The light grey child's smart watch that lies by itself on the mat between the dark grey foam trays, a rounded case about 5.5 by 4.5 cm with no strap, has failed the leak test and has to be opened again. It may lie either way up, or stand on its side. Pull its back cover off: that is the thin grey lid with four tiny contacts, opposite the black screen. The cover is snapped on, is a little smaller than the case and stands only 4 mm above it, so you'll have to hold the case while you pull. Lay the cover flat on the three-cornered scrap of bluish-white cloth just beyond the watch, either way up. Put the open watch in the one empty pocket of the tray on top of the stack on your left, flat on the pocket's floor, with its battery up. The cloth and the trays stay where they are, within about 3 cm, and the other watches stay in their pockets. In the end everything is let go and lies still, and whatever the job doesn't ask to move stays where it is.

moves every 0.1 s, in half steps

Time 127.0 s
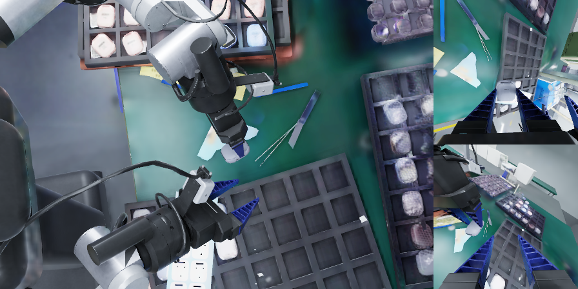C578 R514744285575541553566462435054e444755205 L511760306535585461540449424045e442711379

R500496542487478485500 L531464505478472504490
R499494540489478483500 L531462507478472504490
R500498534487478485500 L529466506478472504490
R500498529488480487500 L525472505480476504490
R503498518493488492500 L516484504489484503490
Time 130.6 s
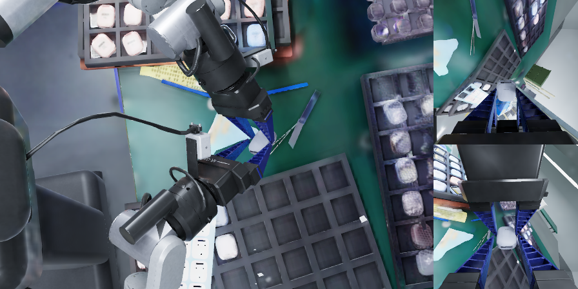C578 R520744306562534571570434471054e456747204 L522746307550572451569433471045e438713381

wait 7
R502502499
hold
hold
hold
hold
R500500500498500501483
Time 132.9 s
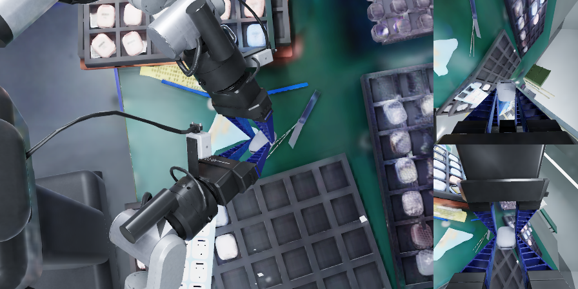C578 R520744306562535571569434471045e456747204 L522746307550572451569433471045e438713381

R500500500502500499508
hold
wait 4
R500500500
R499498502
hold
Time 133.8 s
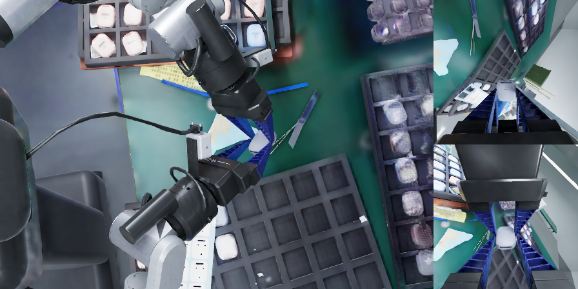C578 R520744306562534571569434471051e456747204 L522746307550572452569433471045e438713381

hold
hold
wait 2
R498498501500500500486
R498500501500500500486
R501500502500500500493
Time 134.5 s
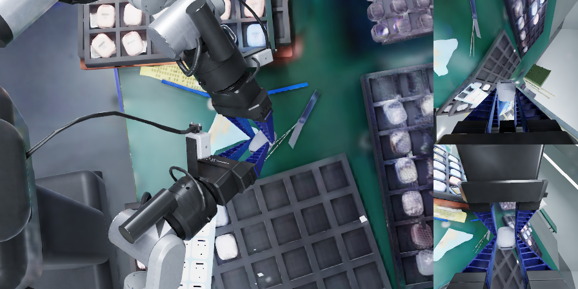C578 R520744306562534571569434471041e456747204 L522746307550572451569433471045e438713381

hold
hold
hold
R500500500500500500506
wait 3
R498496501
R497494503
R495490506
R493488506
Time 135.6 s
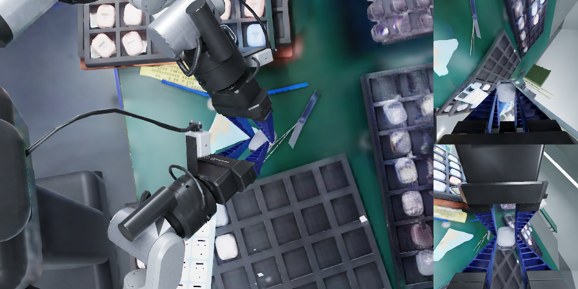C578 R520743307562535570570434471041e456747205 L522746308550572452569433471045e438713381

R489488497 L506502507
R485492486 L510504514
R480494466 L524508537
R474494456 L534510559
R478496463 L531508555
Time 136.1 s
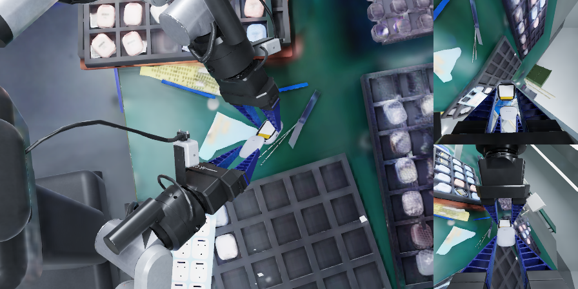C578 R515740302562534571569434471041e454747201 L526748315549572451568433470045e437713382

R480516483497500503500 L502508554501494504490
R480536496496500507500 L476510559502494508490
R475544501497500509500 L468512566503494510490
R483528499498502507500 L480506539502496506490
R488532510498502509500 L472506533504496507490
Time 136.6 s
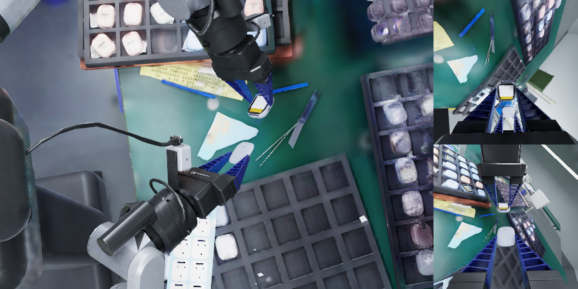C578 R510746301561538570572437472041e451749200 L521751327546576454574439472045e431712387

R490544522497500511500 L456506540505494509490
R491556526494500514500 L449508553505492511490
R494538516495500510500 L462506534502496508490
R494534516497500509500 L464506534504496507490e473498514
R493542519495502512500 L454506543505494509490e463494517
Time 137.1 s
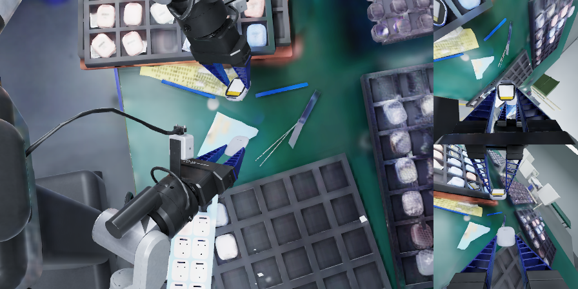C578 R508757307556546569578443474041e451751205 L510753338541582459581447474045e423709392

R492548523494502514500 L451506552505492511490
R496532516497500509500 L465506536504494507490
R496530514497500509500 L465506536504494507490
R493536517495500512500 L454506543505494509490
R491540519494500514500 L448508551505492511490
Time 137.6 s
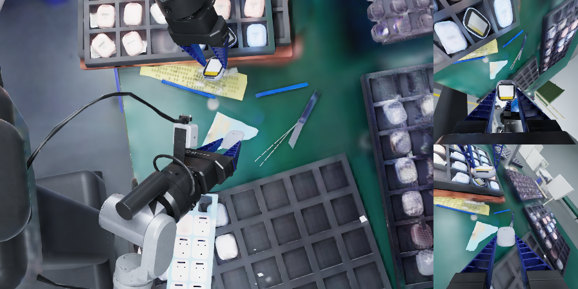C578 R507765312551554567583451475041e452752211 L498755349536587465586455477045e413704396

R495528512497500509500 L464506534504494507490
R495528512497500509500 L465506536504494507490
R493536517494502514500 L454508543505492511490
R493536517494502514500 L454508547507490510490
R494536516494500516500 L451508546508490512490
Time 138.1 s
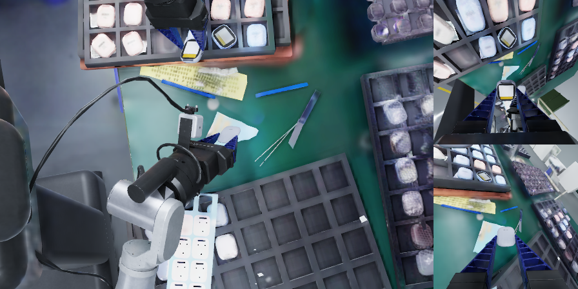C578 R505773317545562564588459477041e454752217 L486757359529591471592465482045e404697399

R494542516493500519500e523486520 L450508548508490514490
R499528511496502514500e524484511 L465506536507492510490
R500528508494500514500 L466506533507490510490
R499536511491500519500 L458508540510488514490
R501536510491502519500 L458512542513486515490e487484500
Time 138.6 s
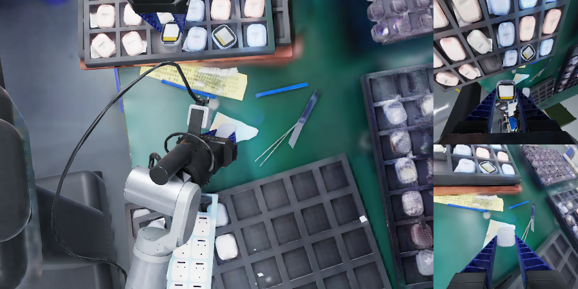C578 R504782320535571561594473478041e458748222 L475760370520596481597478489045e399689399

R502534508492502521500 L462516534511486516490e496496499
R502522501495502512500e525478505 L482510518505494509490
R505518503495502512500e528474502 L491518513507494508490
R501526502492500515500 L493526512510488512490
R504518501495500512500 L493520506507492508490
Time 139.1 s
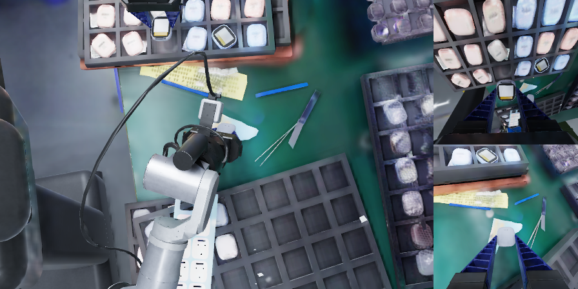C578 R504787322526578557596484478041e463744226 L470764374511599489599488496045e400692399

R502514499495500512500 L501516504508494506490
R502514501495502512500e521478508 L501518504509492508490
R502514501495502512500e523476506 L501518498506494507490
R505514496496500507500 L503512503506494505490
R503510497496500507500 L503510503506494505490
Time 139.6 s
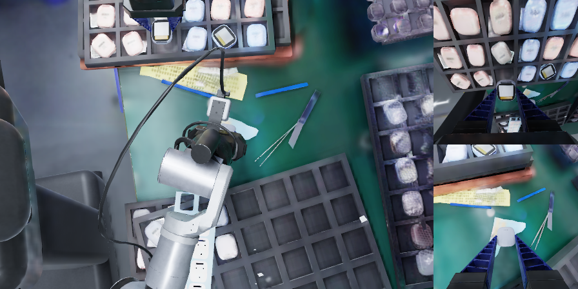C578 R504791323518582554597493478041e467740229 L470769374505600495600495502045e405697399

R499510498496500507500 L503508503506494505490
R502508499496500507500 L502508501506494505490
R500510500497500509500e516478504 L503510503506494505490
R502508499497502509500e518476503 L503510503506494505490
R507508494 L502504501
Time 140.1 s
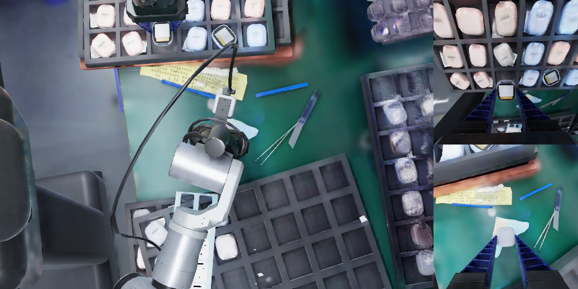C578 R505792323512585552598500478041e469736231 L470772374500600500600500506045e408700398

R501504496 L504500501
L503500503
hold
L503500503
L503500503
Le498490501
Le498490501
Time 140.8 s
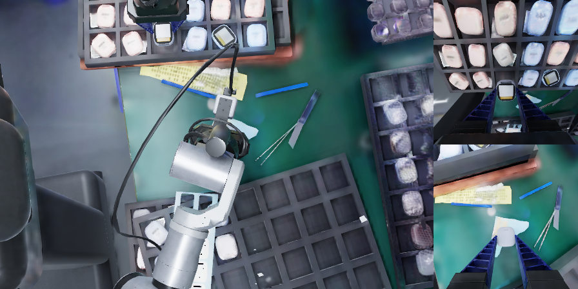C578 R504792323512585552598500478041e470736232 L470772375500600500600500507045e409700398

hold
hold
hold
R499516502 L498514501
R495530506 L496528501
R493538504 L494532500
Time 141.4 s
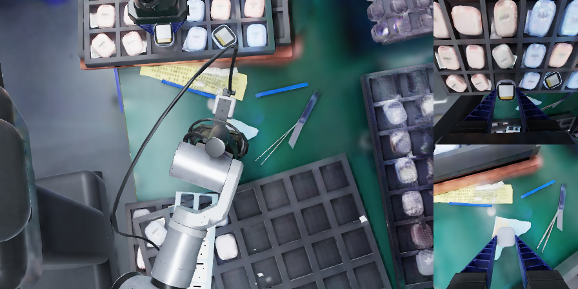C578 R504796324512585552598500478041e469737232 L470775375501600501600499507045e408700398

R495532506 L493528498
R499520502e506494498 L495518497
R501516504e508490498 L497516497
R507514502 L499514496
R501514504 L497514497
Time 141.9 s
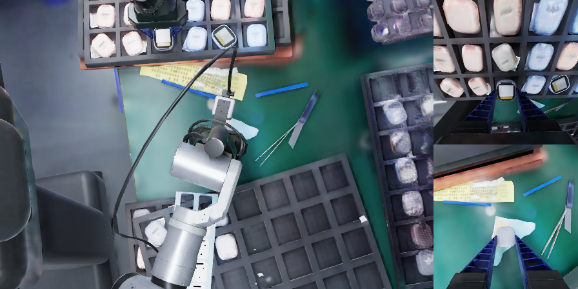C578 R504800325512585552597500478041e469736232 L469779375500600500600500507045e408702398

R501514504 L499510498
R499514504 L499510498
R499514504e506490500 L500512500
R499514504e508488500 L498512501
R502512501 L498512501
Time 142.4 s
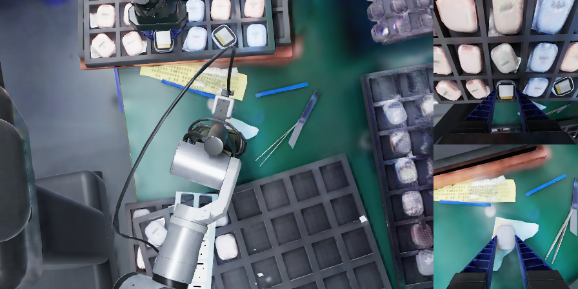C578 R503803326511585552598500478041e470735233 L469782375500600500600499507045e408703398

R502508499 L500508500
R502504499
hold
hold
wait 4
R502502499500500500516 L500498500500500500514
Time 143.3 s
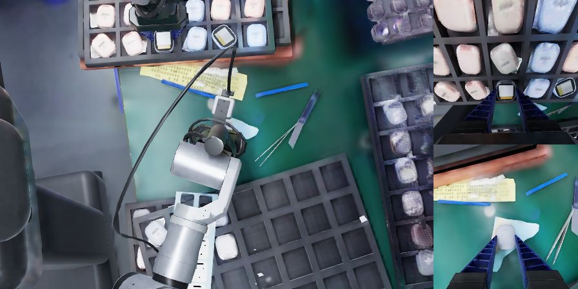C578 R504804326512585552598500478043e470735234 L469783375500600500600500507045e408704398

R502502499500500500516 L500498500500498500505
R500500500500500500510
hold
hold
hold
R498482494 L499480498
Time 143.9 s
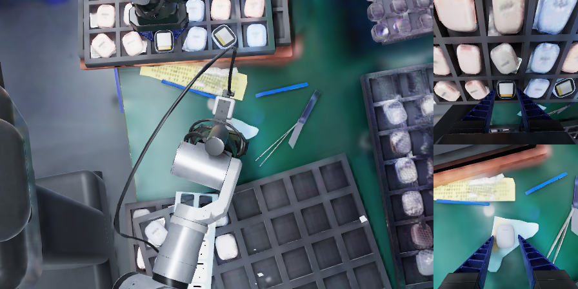C578 R503804326511585551598500478056e470735233 L469782375500600500600500508050e408703398

R496466487 L499462498
R498448478 L502444499
R497440476 L502436499
R499440477 L504436501
R498444480 L504442499
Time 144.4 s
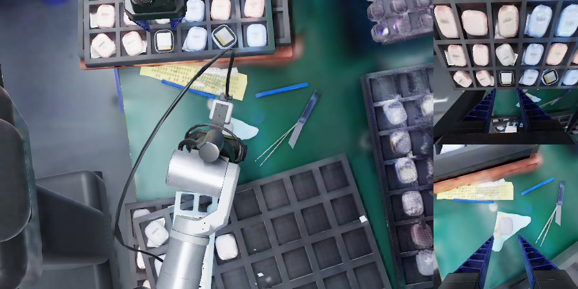C578 R502792320511585551598501478056e473733227 L469768375500600500600500508050e408697398

R498466488 L502466499
R501486498 L502488499
hold
hold
hold
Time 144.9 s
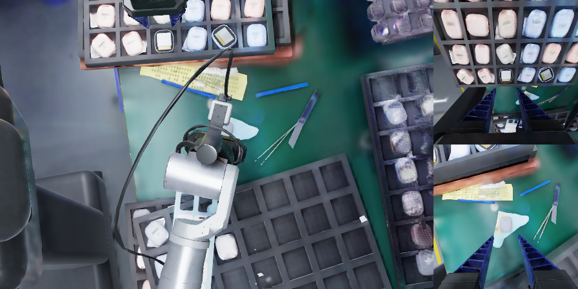C578 R502789319511585552598500478056e473732225 L469765375500600500600500508050e408696398

hold
hold
hold
hold
hold
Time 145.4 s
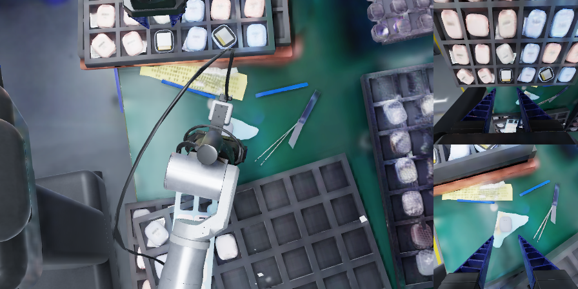C578 R502789319511585552598500478056e473732225 L469765375500600500600500508050e408696398

hold
hold
hold
hold
hold
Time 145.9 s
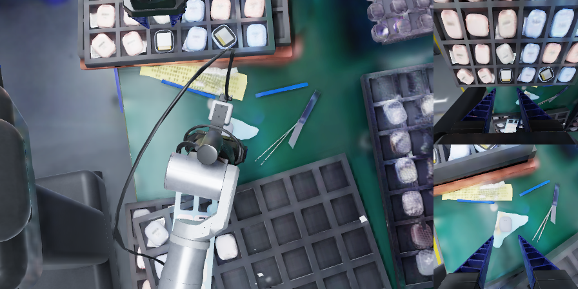C578 R502789319512585552598500478056e473731225 L469765375500600500600500508050e408696398

done
